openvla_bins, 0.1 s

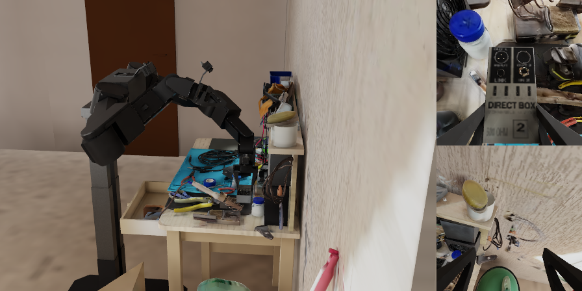R 14 -136 1553, 93 37 4, 1 7 -100, 79. L 107 174 1964, -7 94 -34, -100 -4 8, 53. Camera 892, 0 -94 -34

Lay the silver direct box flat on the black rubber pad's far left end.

128 128 128 128 128 128 203 128 128 128 128 128 128 29
